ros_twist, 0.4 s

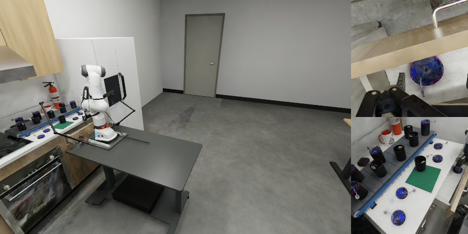R 326 -148 134, 4 0 -100, 24 97 1, 83. Camera -1264 1089 1081, 33 -83 -45, -93 -37 0

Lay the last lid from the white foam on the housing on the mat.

twist: {linear: {x: 0.003, y: -0.001, z: -0.013}, angular: {x: -0.01, y: -0.01, z: 0.01}}
gripper: {position: 0.083}
